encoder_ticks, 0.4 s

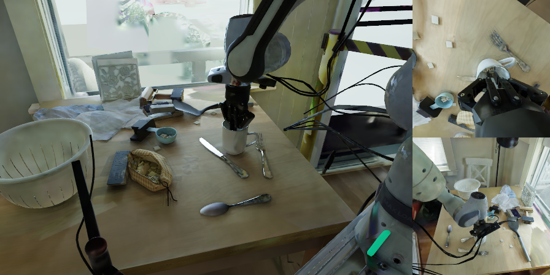R joints -24 19 19 -137 -15 155 -81, 494 -25 74, -1 1 -100, -100 0 1, 17. Camera -61 539 558, 65 -53 -54, -63 -78 0
1778,2265,2260,487,1875,3811,1124,17

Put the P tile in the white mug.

1772,2236,2270,476,1889,3798,1119,30
